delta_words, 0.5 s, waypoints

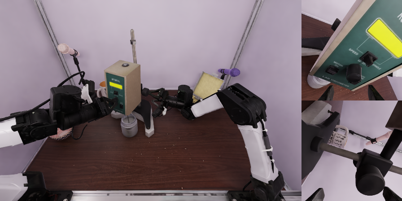R 7 479 612, -91 6 41, -20 -93 -31, 80. L -159 368 422, 53 35 77, 75 -61 -24, 46. Camera 641, 0 63 77, 100 0 0

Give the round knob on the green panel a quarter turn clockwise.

R right 20 up 26 near 11 tipaway 1 cw 1 tipleft 2 open 1 L right 4 up 6 away 10 tipaway 5 ccw 5 tipright 4 close 1
